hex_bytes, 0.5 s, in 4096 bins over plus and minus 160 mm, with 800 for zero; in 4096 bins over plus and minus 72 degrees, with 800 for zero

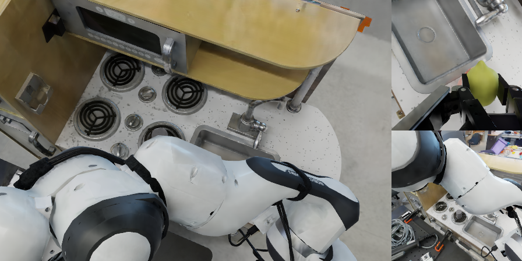R 213 992 198, -15 74 65, 75 -34 56, 36. Camera 1081, 0 94 34, 100 0 0

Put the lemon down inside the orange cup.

8918D07D76659A0B5FFFF
